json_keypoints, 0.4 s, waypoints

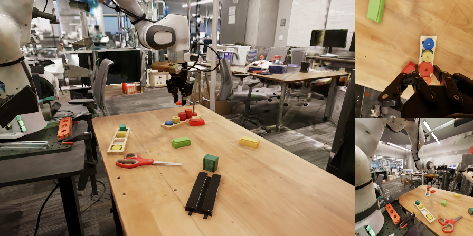R 595 26 108, 3 0 -100, -53 85 -2, 36. Camera 329 -934 389, 24 91 -34, 97 -26 0
{"arm": {"points": [591.8, 26.1, 227.8, 610.2, 1.8, 108.4, 580.4, 49.7, 107.4]}}

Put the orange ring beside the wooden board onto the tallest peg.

{"arm": {"points": [675.5, 92.1, 216.7, 686.5, 73.6, 96.6, 663.5, 111.0, 96.8]}}
